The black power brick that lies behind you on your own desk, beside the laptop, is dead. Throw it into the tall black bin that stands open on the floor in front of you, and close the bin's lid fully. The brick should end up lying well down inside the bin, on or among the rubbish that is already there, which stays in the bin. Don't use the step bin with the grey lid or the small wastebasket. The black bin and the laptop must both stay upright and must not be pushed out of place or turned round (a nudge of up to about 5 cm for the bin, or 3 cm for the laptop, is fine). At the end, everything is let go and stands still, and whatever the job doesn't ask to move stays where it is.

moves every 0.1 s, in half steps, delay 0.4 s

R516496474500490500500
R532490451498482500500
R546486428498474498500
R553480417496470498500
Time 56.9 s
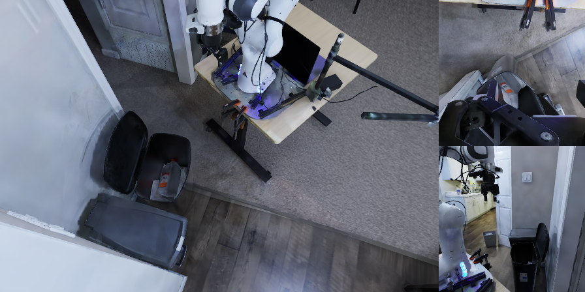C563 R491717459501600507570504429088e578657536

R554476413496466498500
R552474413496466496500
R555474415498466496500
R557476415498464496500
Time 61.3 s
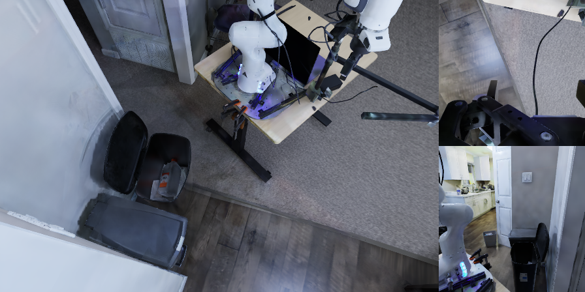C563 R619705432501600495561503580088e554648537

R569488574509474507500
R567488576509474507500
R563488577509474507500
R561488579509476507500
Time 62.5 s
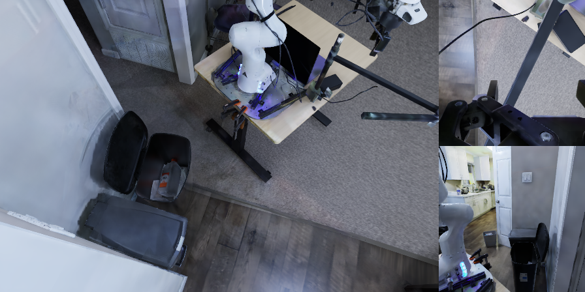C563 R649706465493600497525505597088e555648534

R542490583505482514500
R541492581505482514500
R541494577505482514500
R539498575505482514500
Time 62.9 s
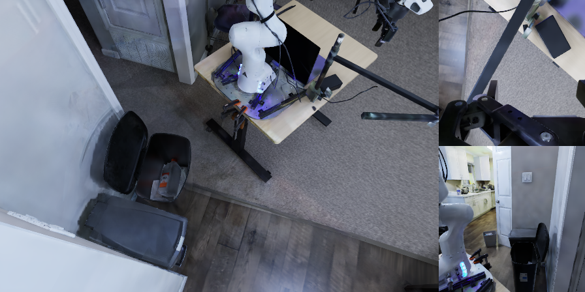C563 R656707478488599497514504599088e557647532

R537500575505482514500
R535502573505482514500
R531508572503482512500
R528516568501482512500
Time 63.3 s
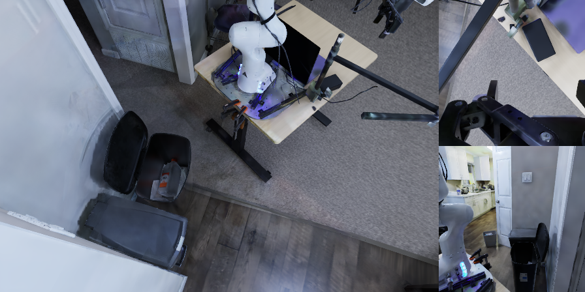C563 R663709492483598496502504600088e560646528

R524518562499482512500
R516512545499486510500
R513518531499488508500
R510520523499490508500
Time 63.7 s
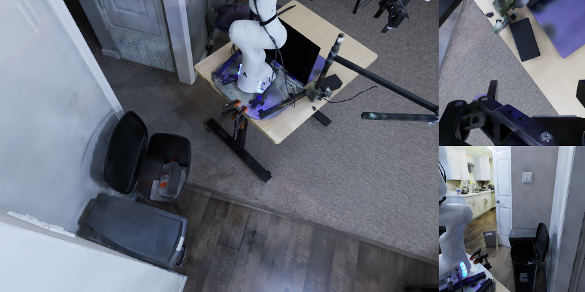C563 R669713504478598497491501600088e566647525

R508522519499490508500
R509522515499490506500
R509518511499492506500
R511514509498494504500
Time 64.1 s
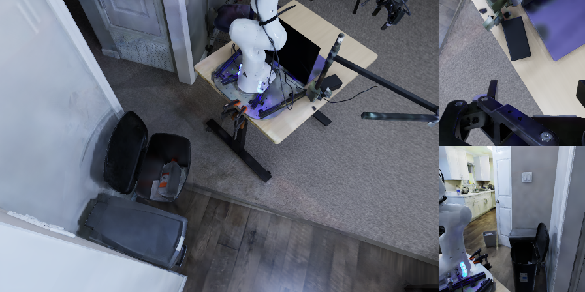C563 R671717513475597495484501599088e569649527

R511512507498494504500
R513512507498494504500
R513512507498494502500
R515510507
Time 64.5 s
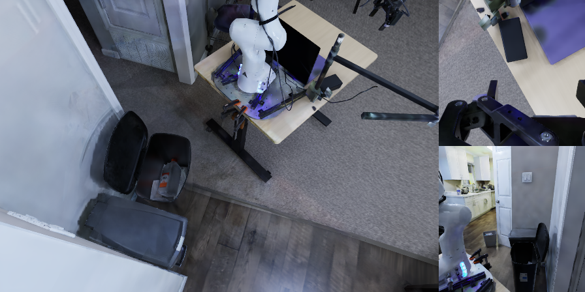C563 R671721516473596494479500598088e571650529

R514506503
R514502499
R514500497
R514500497
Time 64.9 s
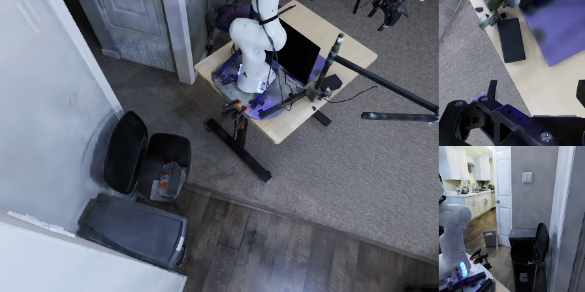C563 R671723518472596494477500597088e572651531

R514498497
R514498497
R514498495
R510500497
R506500497
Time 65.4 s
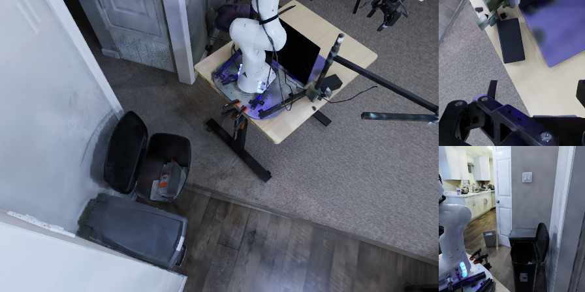C563 R671724518471596493476500597088e572652532

R500498500
R498496500
R494496503
R494496501
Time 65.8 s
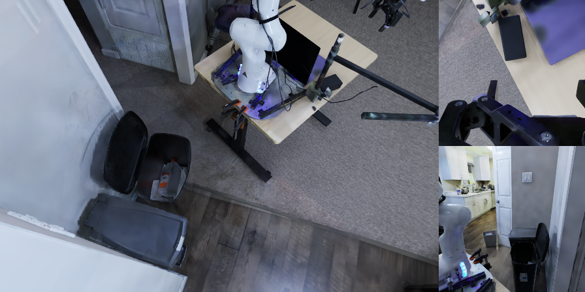C563 R673724518472596493476500597088e573653532

R494496501
R494498501
R496498500
R496498500
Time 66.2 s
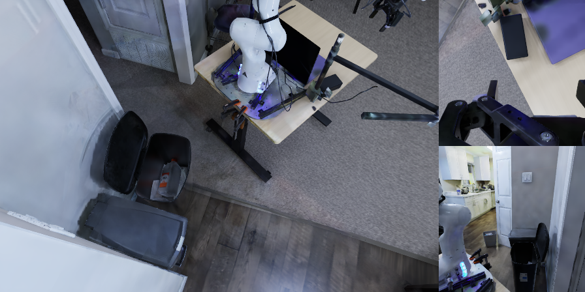C563 R674724518472596492475501597088e574653533

hold
hold
R497528508500496502500
R495556516500492504500
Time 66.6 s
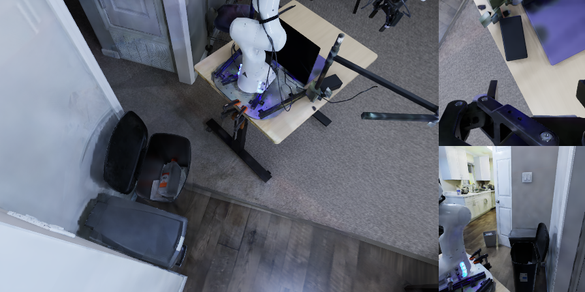C563 R673724518472596492476501597088e574654533

R496574520500488504500
R496594518498488502500
R499606512496486500500
R499600508496488500500
R494602503496488498500
R492604499496490498500
R490596497498490498500
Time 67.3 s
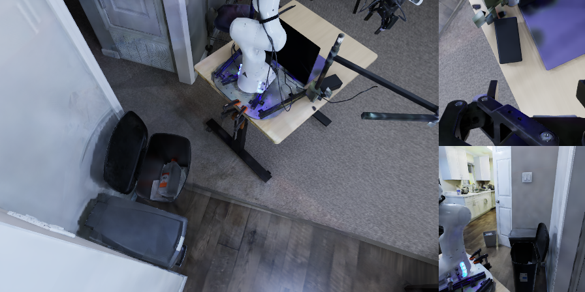C563 R672732521469595492471498596088e574654535

R485600493498490498500
R481602492498492496500
R481594490498492496500
R477596486498492496500
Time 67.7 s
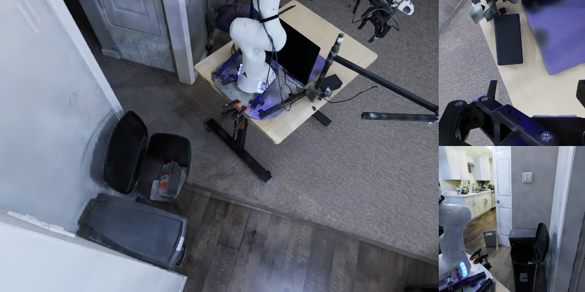C563 R671745522468594490466498594088e575657538

R474598484496492496500
R476592484496494496500
R474594480496494496500
R472596476496494496500
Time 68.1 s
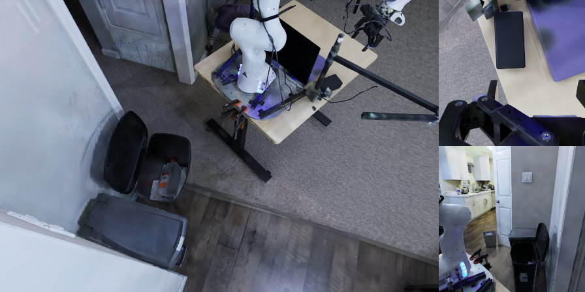C563 R668757521467594489463498593088e576659541

R474590476498494496500
R471592470498494496500
R471590468498496496500
R473584466498496496500
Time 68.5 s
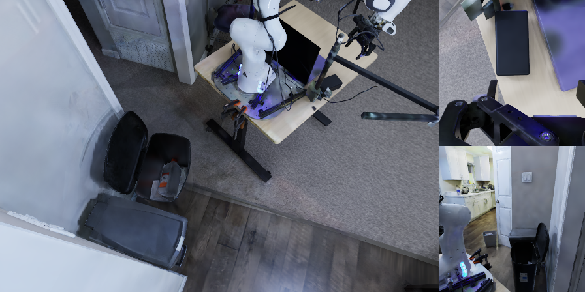C563 R664769518467594488461498592088e576660543

R480564474496496496500
R484556477496498496500
R486548481497498494500
R486546481497498494500
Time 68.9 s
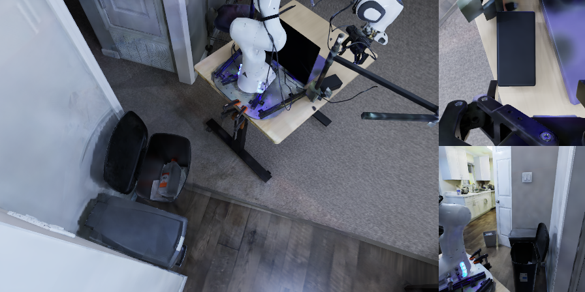C563 R660781515467594488460498592088e578662545

R486544481498496496500
R488540483
R491536485
R491532485498498496500
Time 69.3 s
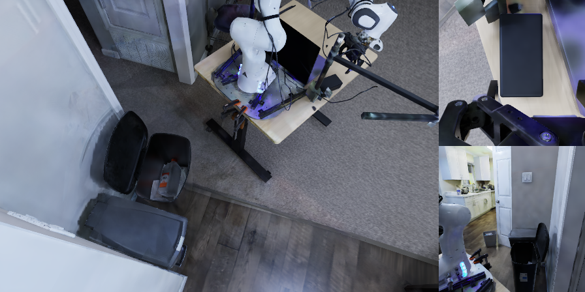C563 R658788512467594488460498592088e579664547

R491532487498498496500
R491532487497498494500
R493528489495496494500
R495522490496496496500
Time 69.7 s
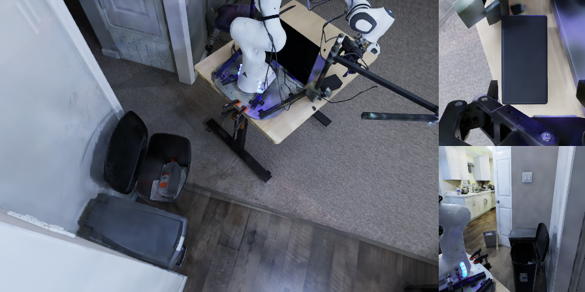C563 R656792511467593488460498591088e580665547

R497518492496496496500
R497516492
R499514492
R499514492
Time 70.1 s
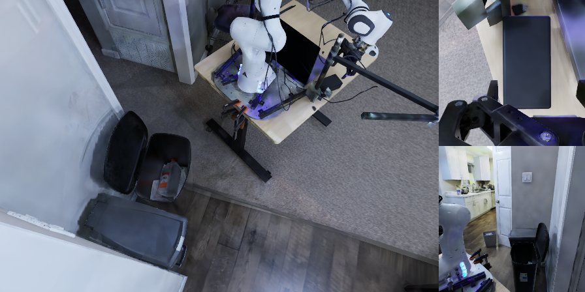C563 R655794510467594488460498591088e580666547

R497512494
R496508496
R498504498
hold
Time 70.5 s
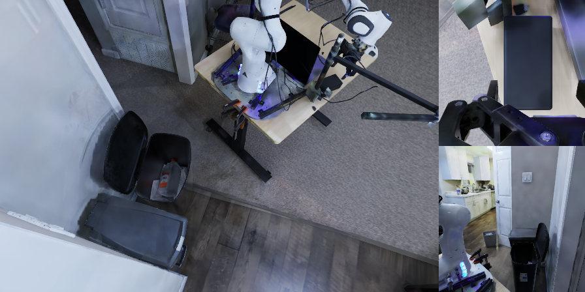C563 R655795509468594487459498591088e581666548

hold
hold
hold
R498498502
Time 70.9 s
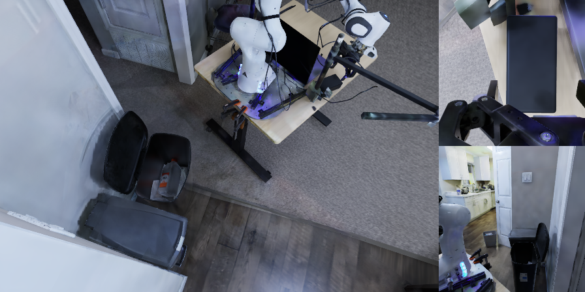C563 R655796509469594486458500591088e581666548

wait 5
R490526495
R481552494
R475570490
R479564490
R483562487
R489554489
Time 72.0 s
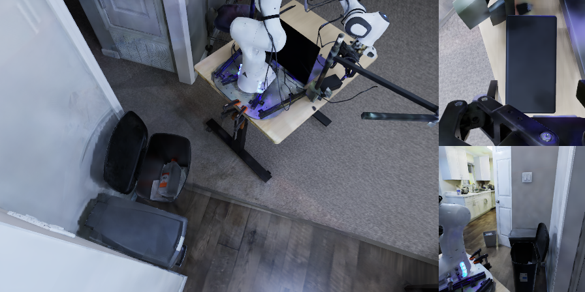C563 R654797509469594486458500591088e580667548

R493550491
R495544492
R497538492
R497532494
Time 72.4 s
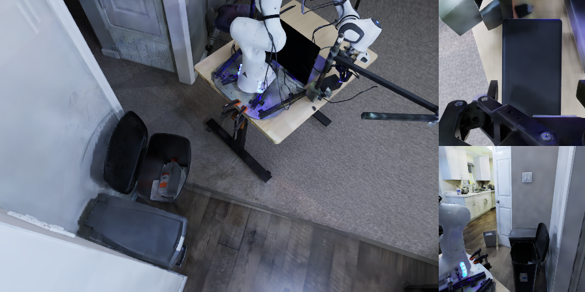C563 R650806508469594485458501591088e582670551

R498530496
R498528498
R500528498
R500526498
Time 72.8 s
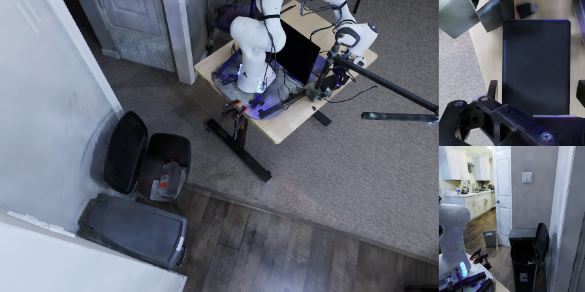C563 R649811507469594485458501591088e584672552

R502520498
R502516500
R504512502
R504510502
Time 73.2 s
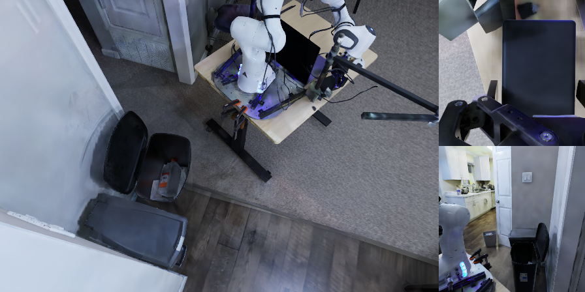C563 R648814506469594485458501591088e585674552

R504508502
R506506501
R506502503
R506500503
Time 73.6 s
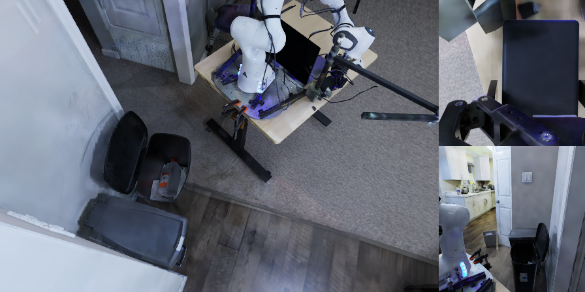C563 R647815506469594485458501591088e585674552

R504498504
hold
hold
hold
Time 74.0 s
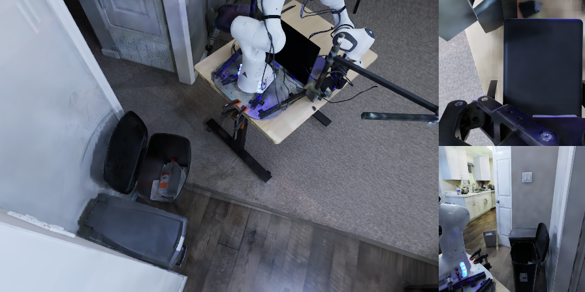C563 R647816506469594486458500591088e586675551

hold
R498500500500502500460
R498500500500502500460
R498500500500502500460
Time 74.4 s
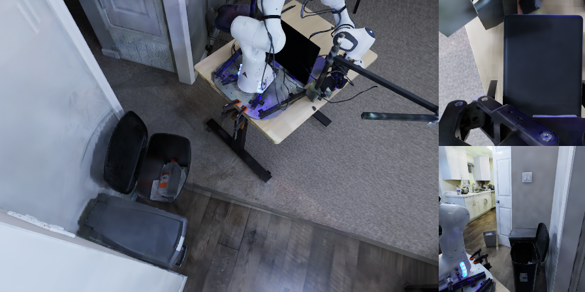C563 R648816506469594486458500591088e587675551

R498500500500502500460
R498500500500502500460
R498500500500502500460
hold
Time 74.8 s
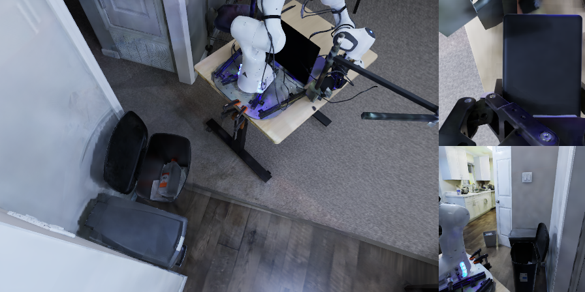C563 R648816506469594486458500591076e587675551

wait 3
R513468513
R526436526
R542400538
R550370546
R550348548
R546338546500502502490
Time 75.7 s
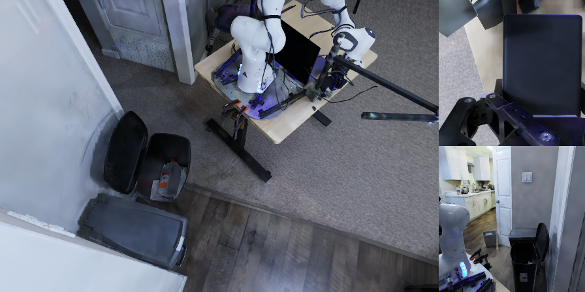C563 R649816506469594486459500591076e586674551

R540330539500504502490
R537326531500506502490
R532322523498508502490
R528320518498508502490
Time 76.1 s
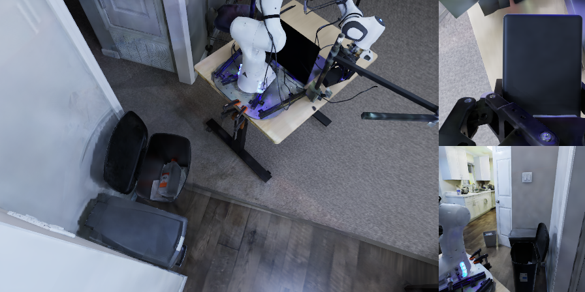C563 R656802512470594486459500591076e582671551

R525318510498510502490
R522318502498512502490
R523318488498514502490
R522318478496516502490
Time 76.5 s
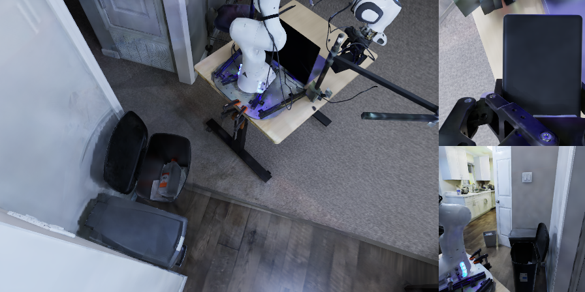C563 R662780517469594488462499593076e577664547

R523320462496518500490
R524322452496520500490
R516368458496516500490
R515370444494518503490
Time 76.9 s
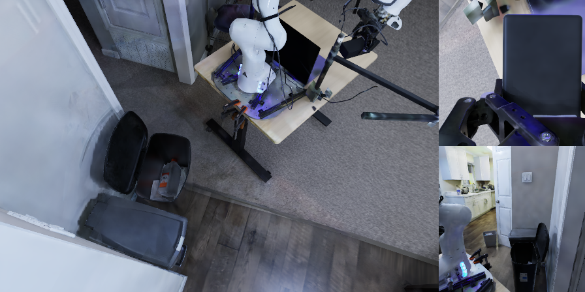C563 R667756518468594491468498595076e575659542

R514366434494520503490
R511392445492516503490
R508418459494510501490
R502448476492506501490
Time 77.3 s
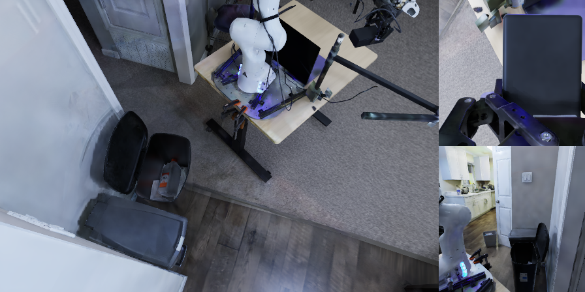C563 R670736514468595495477497597076e575656537

R497466488492502503490
R495470492492502503490
R497472490492502503490
R499474490494500501490
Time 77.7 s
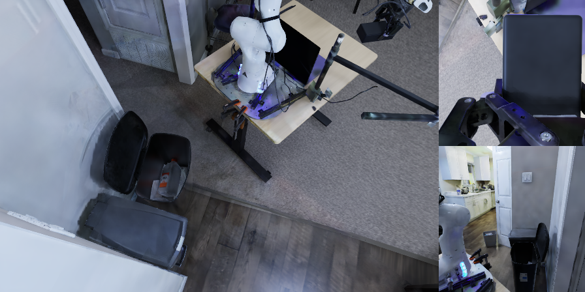C563 R672725507467594498484497599076e578656534

R501482492
R501490492
R500496496
hold
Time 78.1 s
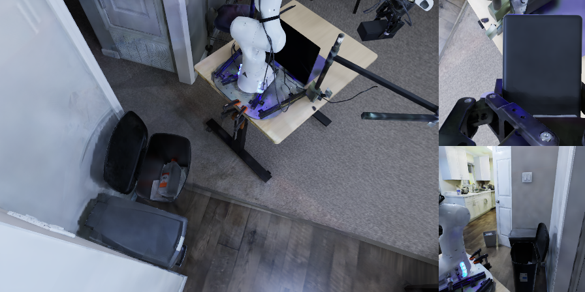C563 R672723507466594496484499599076e579656534

hold
hold
hold
hold
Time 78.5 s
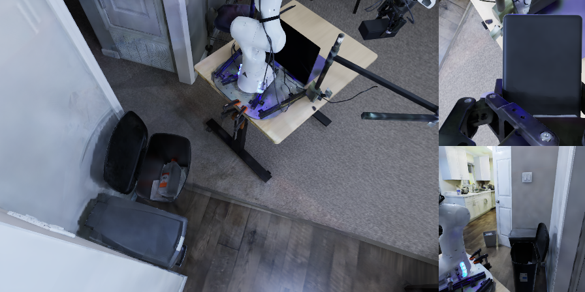C563 R672721506466594494485500599076e579656533

hold
R495472470502510500490
R492440438502522500490
R486428415502530500490
R480428407502532498490
R476440416502530498490
R471454424502530498490
R467464427500530498490
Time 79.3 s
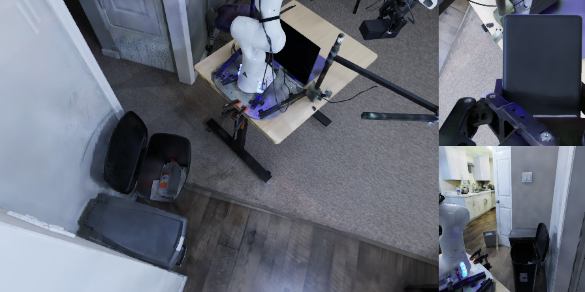C563 R671717502465594496490500599076e580656531

R466470429498530498490
R459478425498530498490
R455486424500530500490
R453492426502530500490
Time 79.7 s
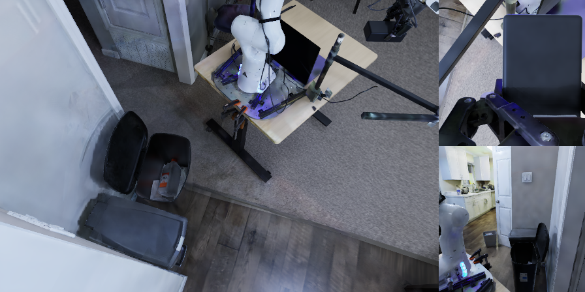C563 R667708488466594502505499600076e581654526

R449498424502530500490
R449502424502532498490
R449504426502530498490
R447506426502530498490
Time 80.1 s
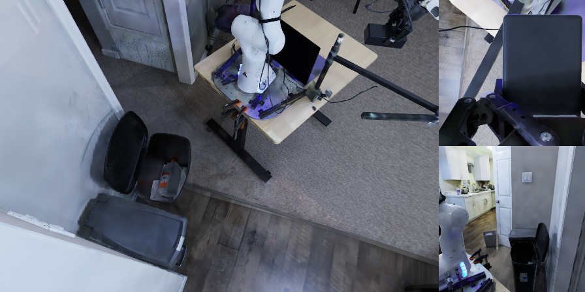C563 R662704476467594506520501598076e580653522

R447510424502530498490
R449512426500530498490
R447514426500530496490
R445516427500530496490
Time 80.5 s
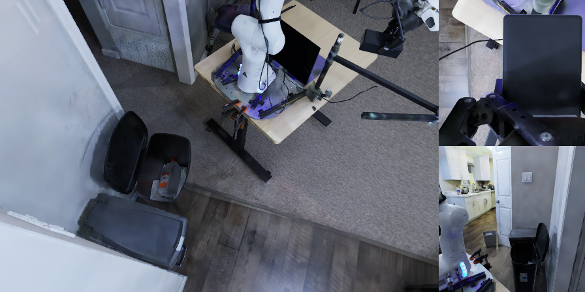C563 R654703464468594511534501594076e578651519

R447516428498528496490
R445518429495528494490
R443520429495528494490
R442522431495526494490
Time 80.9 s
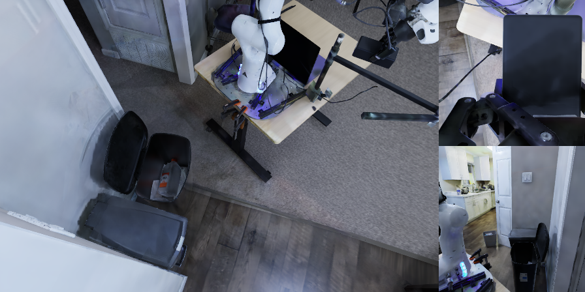C563 R645702453469594516548500588076e577650517

R438524433495526494490
R434524436493526495490
R434524438493526495490
R430526440491526495490
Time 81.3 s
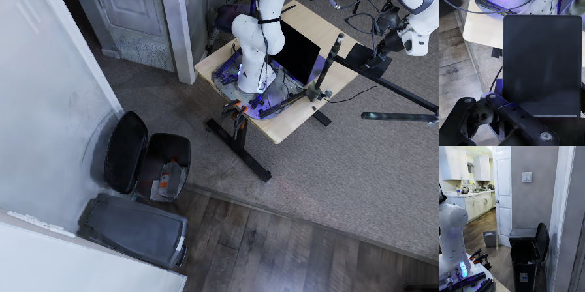C563 R636703442473594520560500580076e575649515

R427528442490524497490
R427528446490524497490
R423528451490522497490
R419528451488522497490
